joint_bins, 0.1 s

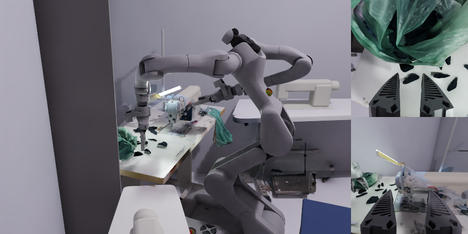R joints -142 3 9 -160 6 1 7, 282 -259 210, 93 1 -37, 2 -100 1, 119. L joints -46 42 123 -101 -175 7 60, 468 143 46, 1 0 -100, 39 -92 0, 77. Camera -327 1667 840, 34 -87 -34, -93 -37 0

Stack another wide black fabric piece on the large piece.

128 128 128 128 128 128 128 253 130 130 126 128 128 126 129 165
